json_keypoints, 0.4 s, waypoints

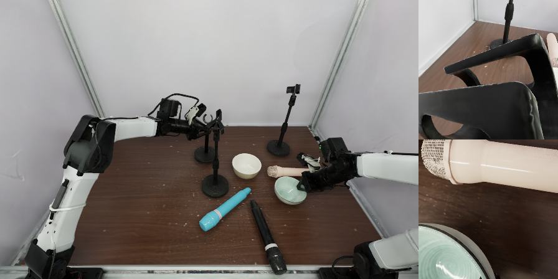R 284 -331 53, 36 30 -88, 24 -95 -22, 7. L 508 14 148, 25 -90 -34, -96 -28 4, 25. Camera -172 6 645, 78 0 -63, 0 -100 0
{"right": {"points": [241.3, -367.3, 159.0, 281.1, -318.8, 55.8, 287.5, -344.1, 49.8]}, "left": {"points": [477.8, 122.2, 188.7, 486.8, 7.3, 148.5, 529.9, 20.1, 146.9]}}

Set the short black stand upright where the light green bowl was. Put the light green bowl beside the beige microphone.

{"right": {"points": [239.0, -367.2, 151.2, 270.5, -303.5, 49.8, 285.5, -361.2, 36.6]}, "left": {"points": [473.3, 119.9, 173.2, 484.3, 4.8, 139.5, 503.9, 8.5, 139.1]}}
